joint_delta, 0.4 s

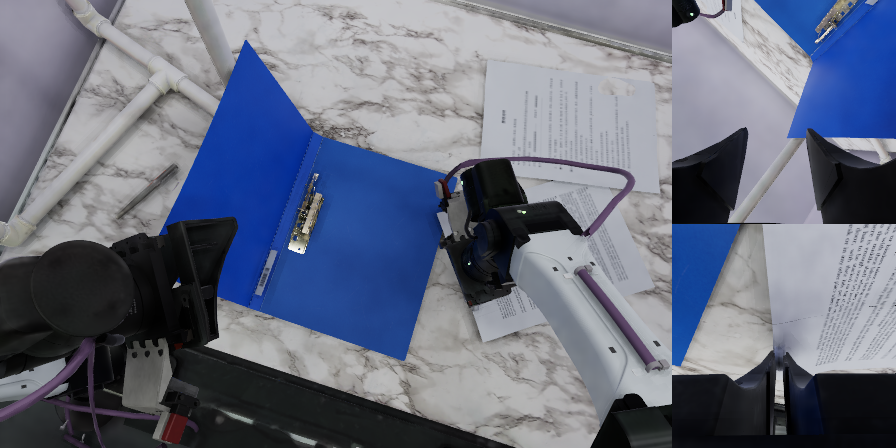R joints 25 105 68 -54 0 -9, 253 -191 31, -4 -2 -100, 56 -83 -1, 8. L joints -56 55 72 -67 -8 99, 184 136 293, 47 -46 -75, -30 72 -62, 55. Camera 129 -11 748, 23 7 -97, 29 -96 0

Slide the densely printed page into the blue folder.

R618391411493506519492 L500500500500500500499
